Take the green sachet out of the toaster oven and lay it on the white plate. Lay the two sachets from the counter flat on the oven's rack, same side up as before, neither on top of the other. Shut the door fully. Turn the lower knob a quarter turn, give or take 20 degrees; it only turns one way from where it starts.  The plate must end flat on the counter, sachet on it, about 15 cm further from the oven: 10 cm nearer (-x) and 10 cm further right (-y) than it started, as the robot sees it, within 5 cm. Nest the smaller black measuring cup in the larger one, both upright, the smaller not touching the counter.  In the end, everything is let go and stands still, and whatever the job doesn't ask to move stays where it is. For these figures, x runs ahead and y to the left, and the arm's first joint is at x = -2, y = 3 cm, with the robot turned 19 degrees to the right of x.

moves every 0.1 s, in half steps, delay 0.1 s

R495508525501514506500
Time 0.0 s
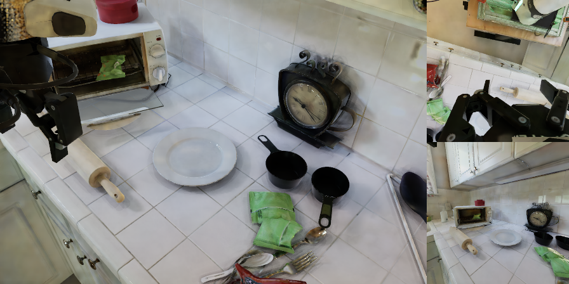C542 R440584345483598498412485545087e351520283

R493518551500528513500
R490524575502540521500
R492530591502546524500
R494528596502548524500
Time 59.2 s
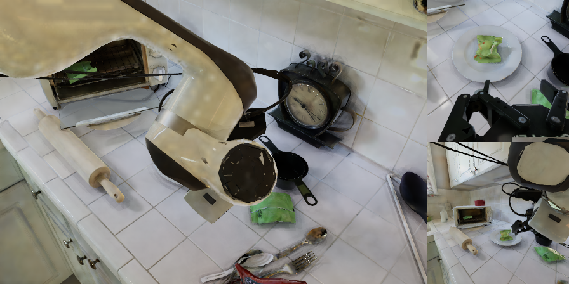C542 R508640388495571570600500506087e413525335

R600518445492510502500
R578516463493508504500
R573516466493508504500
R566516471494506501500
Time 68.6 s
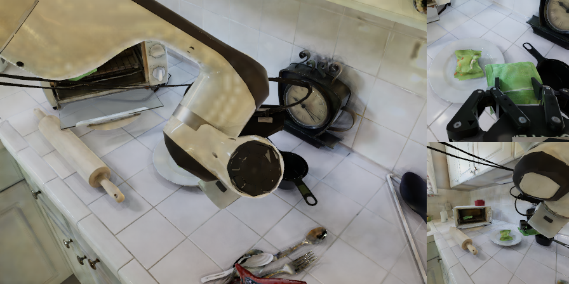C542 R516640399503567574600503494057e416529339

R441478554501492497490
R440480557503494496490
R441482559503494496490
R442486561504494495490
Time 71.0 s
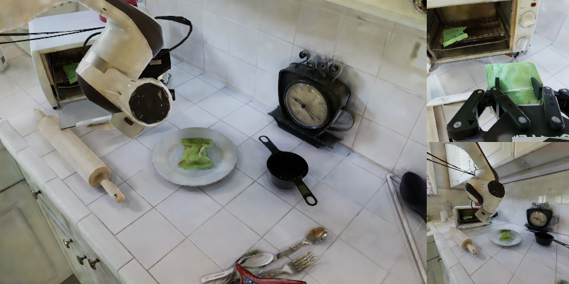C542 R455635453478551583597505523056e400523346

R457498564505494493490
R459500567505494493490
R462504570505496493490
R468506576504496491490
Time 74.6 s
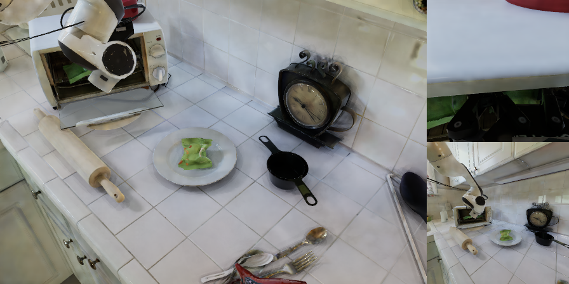C542 R425641508473546584595501531055e398543374

R500502496
R500502496
R500502496
R500502496
R500502496
R500502496
R499502494499500498517
R497502495499500498517
R497502495499500498517
R497502495499500498517
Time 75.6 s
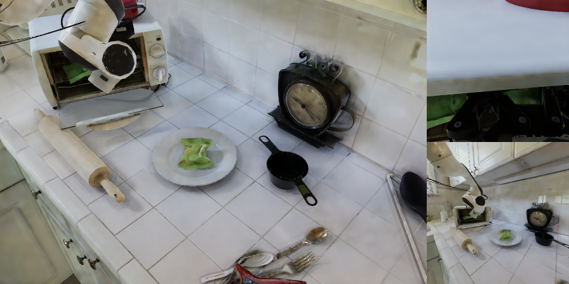C542 R426641508473546584595501530059e398543374

R496498497500498500508
R496492502
R497490504
R497490504
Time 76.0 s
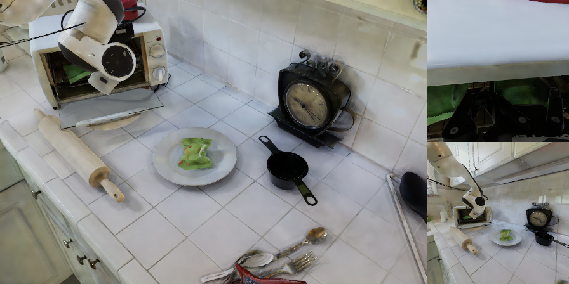C542 R426642507473547584595501530072e398543374

R497490504
R499490503
R499492503
R498494501
R507484478
R515472456
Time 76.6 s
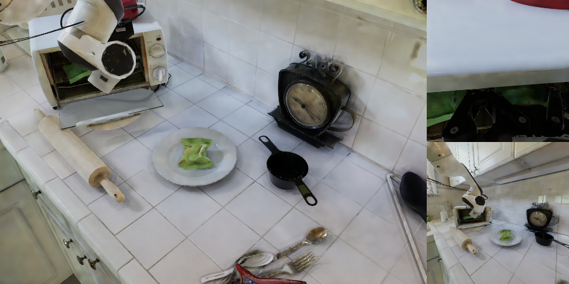C542 R426641507473547584595500531071e398542373

R531466434497504499478
R543464418494506501478
R549468413491510500481
R553474413487512500491
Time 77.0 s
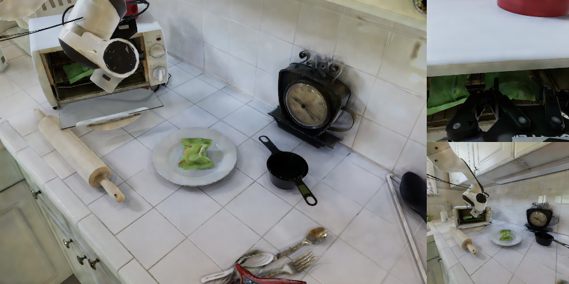C542 R431637502475548584596499529055e398538369

R554480415485514501500
R555484416482516500500
R558488417482518500500
R558488417482520500500
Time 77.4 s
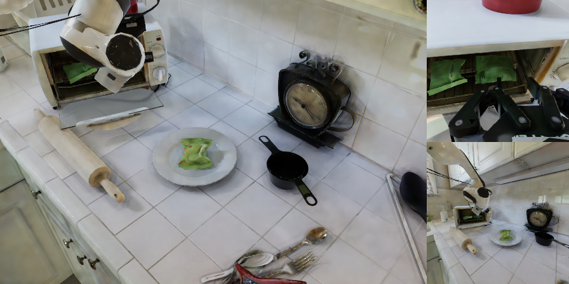C542 R440634491480553583597499524050e398532363

R555492416484518500500
R554496415487516500500
R549502413489514501460
R547506409489512501460
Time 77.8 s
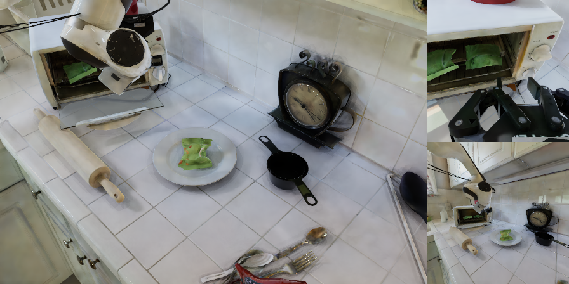C542 R449632481486558581599499517049e397528358

R542512408492510502460
R536514406494508501462
R530518407496504502472
R524520405498500501482
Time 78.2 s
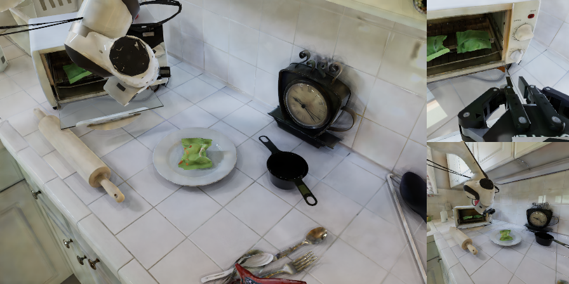C542 R456634469491561579599500512014e397526354

R526522404501498502491
R527522402
R524528413
R520532423
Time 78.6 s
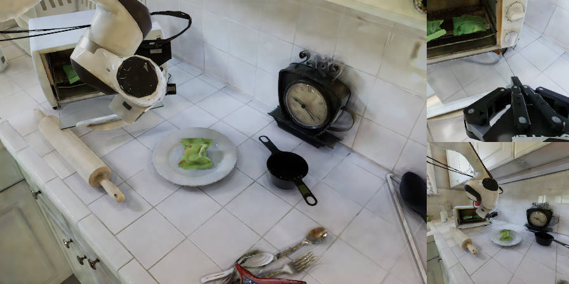C542 R462638456491562578599501511000e399524350

R510544447
R503554467
R496560493
R497566511
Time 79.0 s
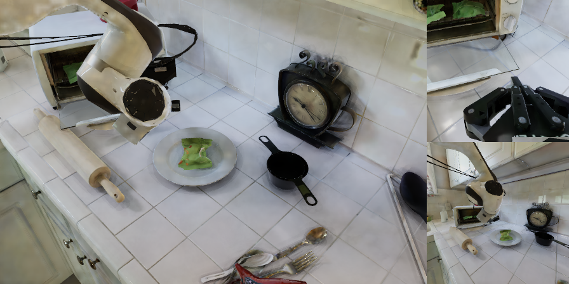C542 R463644448490562578599501513000e401525349

R500550516
R500540530
R500528538
R501522545
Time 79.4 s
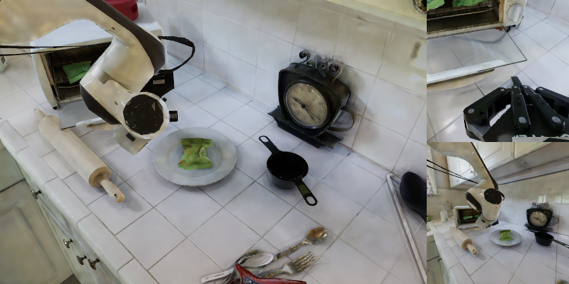C542 R461651448488562578599502514000e403527352

R502520538
R504520534
R507518530501506497500
R509518529500506496500
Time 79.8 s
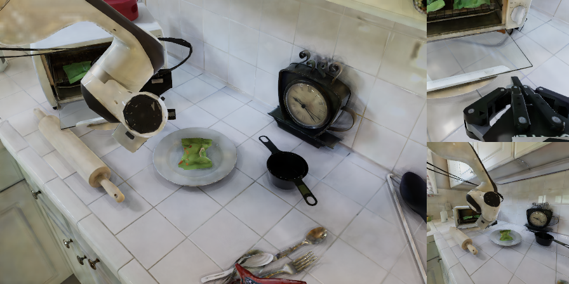C542 R459653452487561578599502514000e404529354

R508518528500506496500
R508518528500506496500
R508520528500506496500
R511518521500506496500
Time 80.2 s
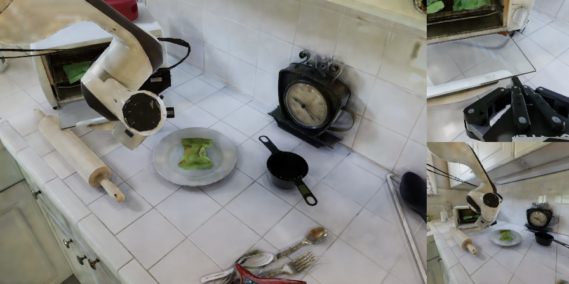C542 R458653455487561578599502514000e404530355

R514516518500506496500
R514512513500506496500
R516512512500506496500
R513510511500506496500
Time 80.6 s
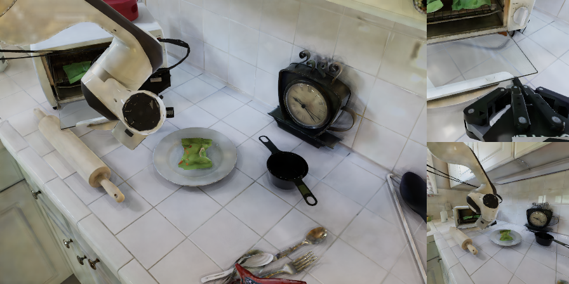C542 R458654456487561578599502514000e404530356

R513510511500506496500
R510510510
R507510505
R504506503
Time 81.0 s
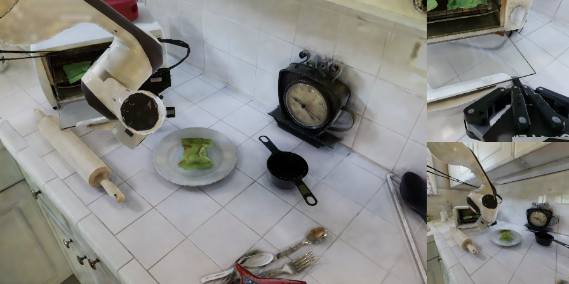C542 R459655457490561579599501512000e404531357

R504502500
hold
hold
hold
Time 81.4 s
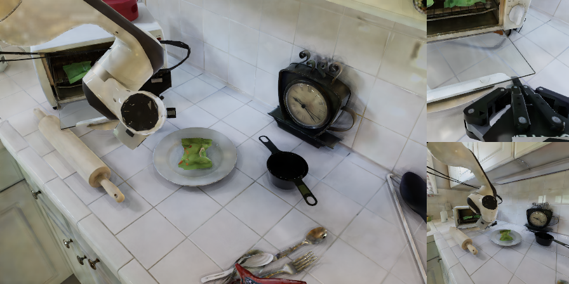C542 R460656458491561579599500512000e404532358

hold
R498498496
R498498496
R498498496
R498498496
R498498496
R497480499
R495460503
R494438510
R490424515
R482408526
R475396534
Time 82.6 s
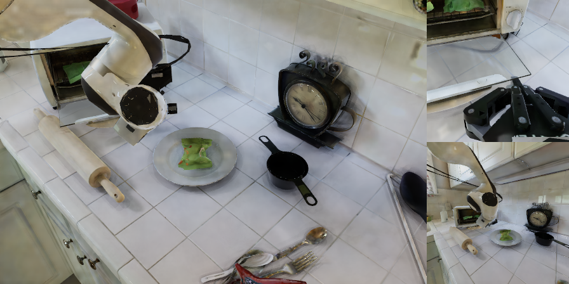C542 R461652458492562578599499511000e403530357

R469392544
R464394551
R460402557
R459410563
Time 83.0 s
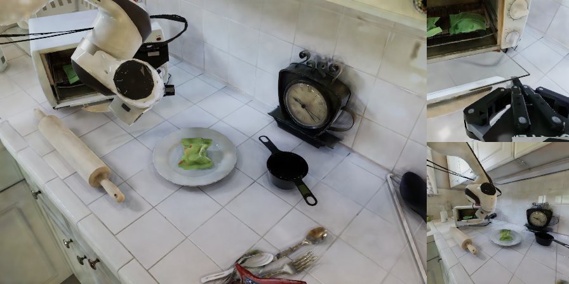C542 R460641462493561579599498511000e399527354

R455420569
R454426575500496504500
R454436579500496504500
R453444582500498504500
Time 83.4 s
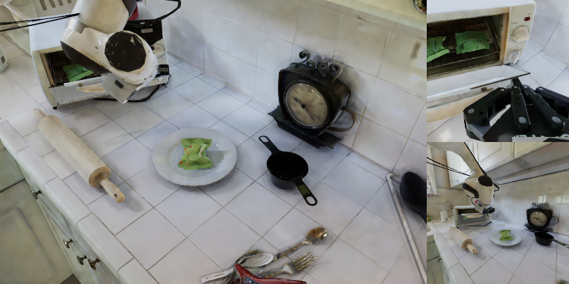C542 R456630470493561579599498511000e396525353

R454456583
R455466581
R463480567498498505500
R469490562498498505500
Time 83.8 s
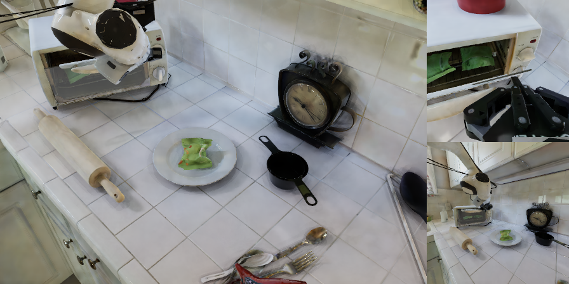C542 R451624479493561579599498511000e394525354

R474496557
R478500548
R480502547
R481506544
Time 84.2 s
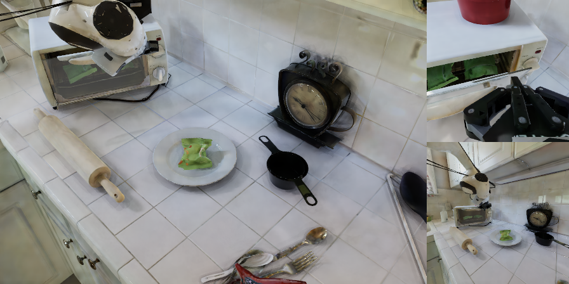C542 R449622484492560579599499511000e393526356

R481506542
R484508538
R484508538
R484508538
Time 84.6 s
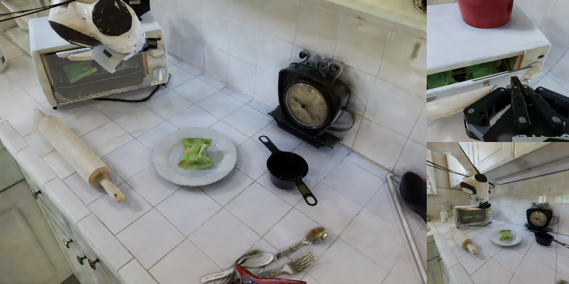C542 R448622487492560579599499511000e393527358

R482508539
R485508535
R486508530
R488508524
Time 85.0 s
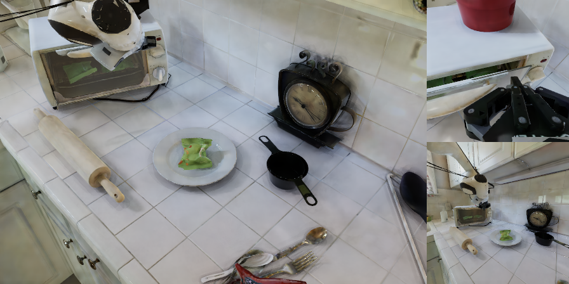C542 R447622489492560579599499511000e393528359

R489508522
R490508519
R491508516
R493506513
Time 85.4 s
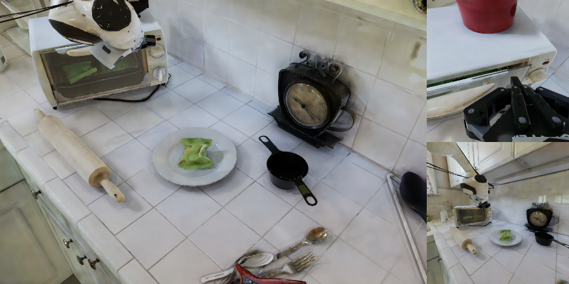C542 R446622491491561579599500511000e393528360

R497504506
R497500506
R495498507
R494498506
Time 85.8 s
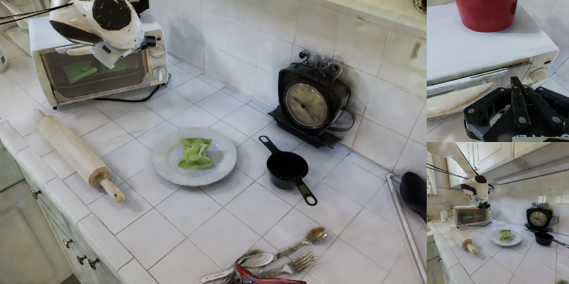C542 R446623492491562578599500511000e393529361

R494498506
R494498506
R494498506
R494498506
R494498506
R494498506
R504500482
R515504456
R524510435497496499540
R535516413495494498540
R544524400489490497540
R547526393483484493540
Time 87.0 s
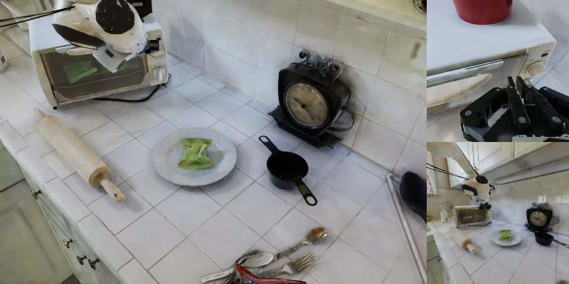C542 R449626488491563577599500511016e394529360

R547530393476482493540
R542532396471482493540
R540536400469482494540
R539538402468482495539
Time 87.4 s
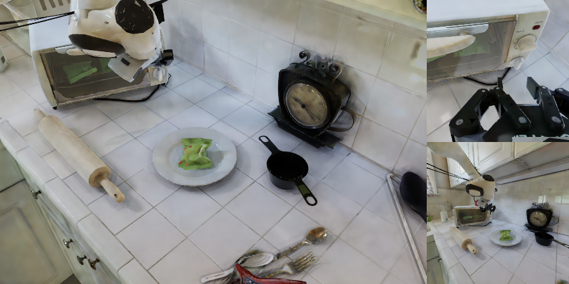C542 R457632478490573568598496519052e397529359

R541544403466482495530
R543548407466482495522
R545548410466482495512
R548548416465482494500
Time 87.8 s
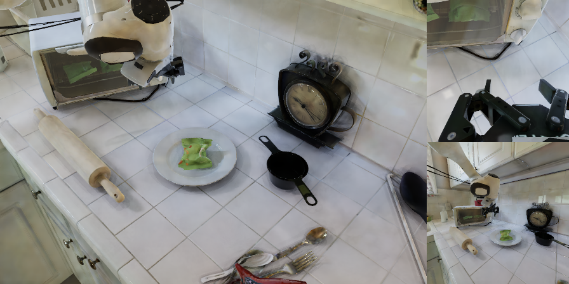C542 R463639467488584553596496529086e398529359

R547544423468484495500
R542538430470486495500
R535532438476488497500
R524520451482492500500
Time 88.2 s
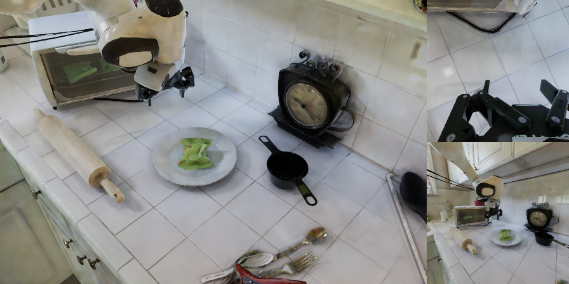C542 R469646459489592539593496537087e400532361

R519514456485492501500
R518510457488494502500
R518508457488494502500
R516508458488496502500
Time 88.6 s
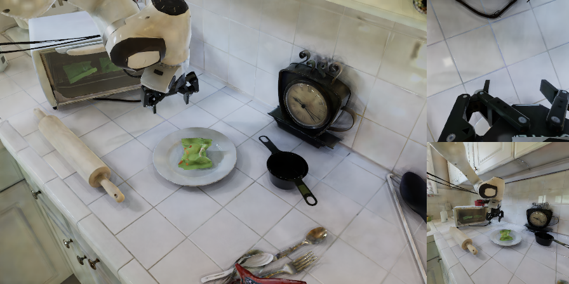C542 R472649456489594532591496541087e401534363

R514506458488496502500
R514506458488496504500
R512506459490496503500
R512504459490496503500
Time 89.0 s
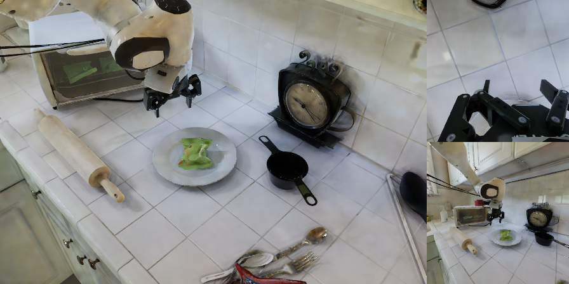C542 R474651454490596527590497543087e401535364

R509500461493498504500
R505496466494498506500
R504494469496498505500
R502494470496498505500
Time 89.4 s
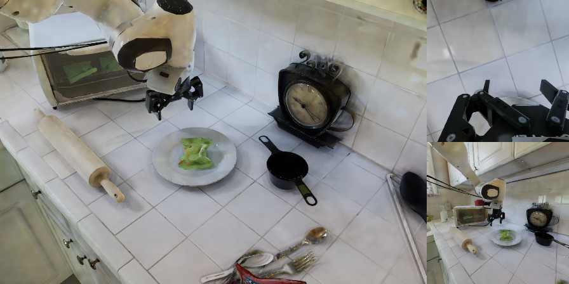C542 R475652453491596525590497544087e402536365

R502494470496500505500
R502494470496500505500
R501494472
R499492480
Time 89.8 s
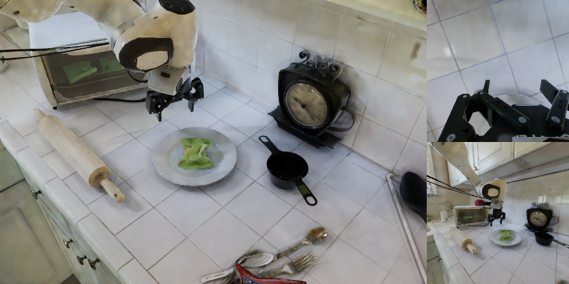C542 R475652451490597524590499544087e402536365

R496492488
R493492495
R492492498
R494494497
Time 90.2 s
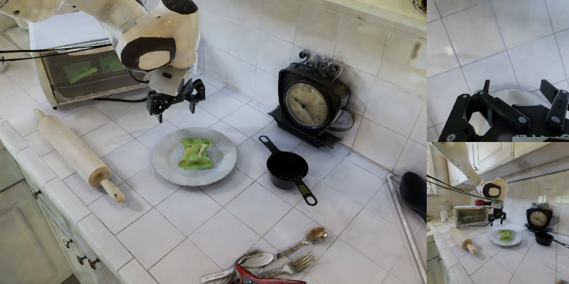C542 R476652449489597523590500543087e402536365

R495498496
R495502496
R498502496
hold
